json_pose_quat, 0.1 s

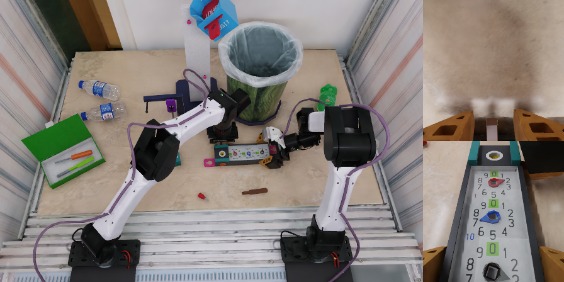R 317 -176 22, -3 86 -51, 100 4 0, 68. L 369 -44 16, 9 1 -100, 4 -100 -1, 27. Camera -168 -5 967, 49 0 -87, -2 -100 -1
{"right": {"position": [0.317, -0.176, 0.022], "rotation": [0.356, -0.603, -0.626, -0.343], "gripper": 0.068}, "left": {"position": [0.369, -0.044, 0.016], "rotation": [0.005, -0.999, -0.017, -0.047], "gripper": 0.027}}

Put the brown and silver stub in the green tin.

{"right": {"position": [0.318, -0.176, 0.020], "rotation": [0.346, -0.598, -0.635, -0.345], "gripper": 0.027}, "left": {"gripper": 0.022}}
